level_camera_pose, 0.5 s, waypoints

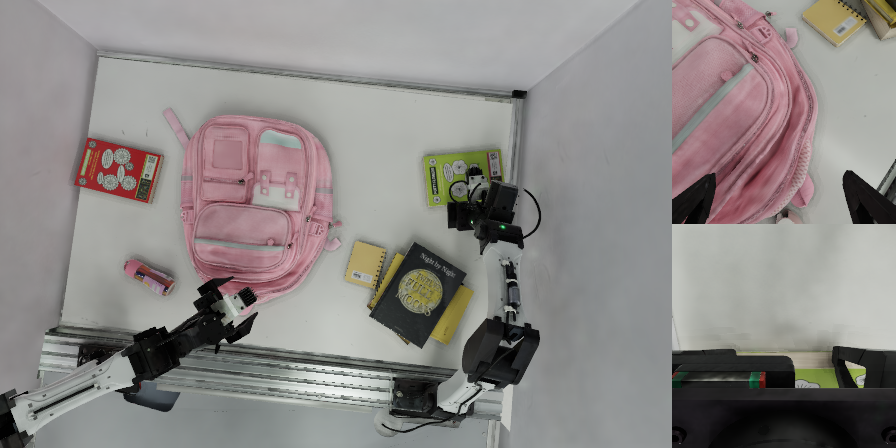R 325 1153 91, -4 95 32, -100 -1 -10, 88. L -227 1034 -125, 49 78 39, 54 8 -84, 96. Camera 1174, -1 100 4, 100 1 0
R581788273496595532400499490088 L443759219549578539554508416096

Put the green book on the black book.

R579787296495587548400499491088 L443758219
